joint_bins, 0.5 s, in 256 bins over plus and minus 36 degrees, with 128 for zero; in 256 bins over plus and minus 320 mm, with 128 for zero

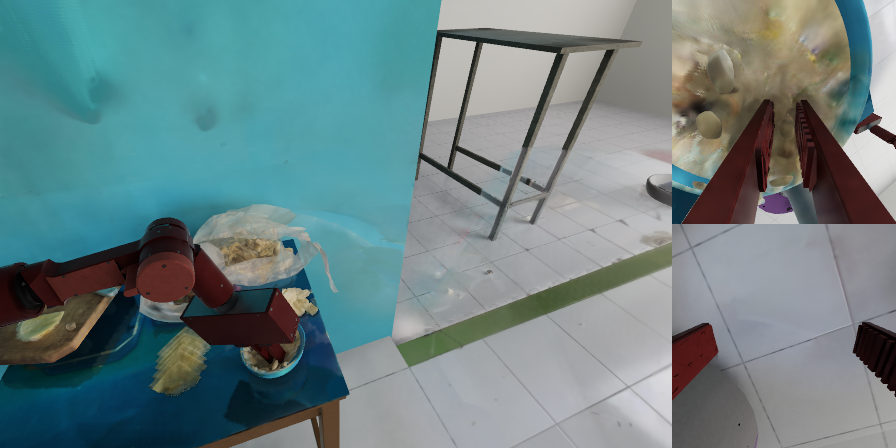R joints 117 -77 -88 -77 18 51 -7, 374 -379 -426, 23 3 -97, 1 -100 -3, 92. L joints -32 67 -4 -90 -88 72 -54, 658 114 45, 6 -33 -94, -20 -93 31, 13. Base. Camera 322 1 567, 82 0 -57, 0 -100 -1

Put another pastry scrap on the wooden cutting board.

128 128 128 128 128 128 128 255 128 128 128 128 129 126 128 20 128 128 128
